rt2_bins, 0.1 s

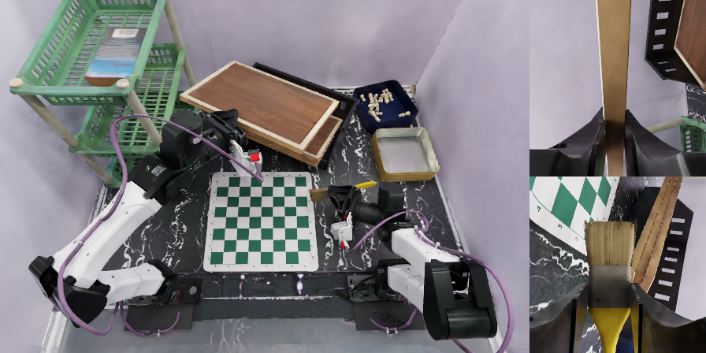R 250 -176 89, 42 84 -35, 31 23 92, 37. L 316 89 369, 70 -66 -28, -24 15 -96, 14. Camera -183 15 948, 50 1 -86, -1 -100 -2

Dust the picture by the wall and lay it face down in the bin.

0 128 128 128 128 128 128 255 129 128 129 126 126 128 255
